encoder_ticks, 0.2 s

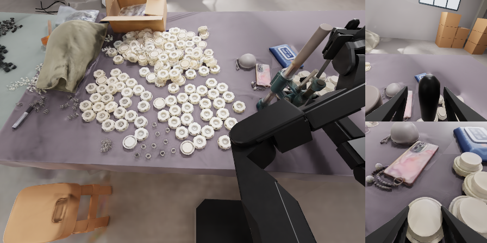R joints -47 6 24 -34 -19 10 18, 709 -132 35, 82 28 -50, 33 -94 1, 44. L joints 66 3 -56 79 36 50 -39, 637 -79 404, 96 -25 -12, -23 -96 14, 51. Camera 191 357 699, 44 5 -90, 5 -100 -3
1513,2116,2318,1656,1829,2165,2256,44,2801,2079,1409,2949,2460,2617,1606,51

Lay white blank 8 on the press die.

1525,2121,2316,1627,1827,2158,2273,0,2801,2079,1409,2949,2460,2617,1606,52
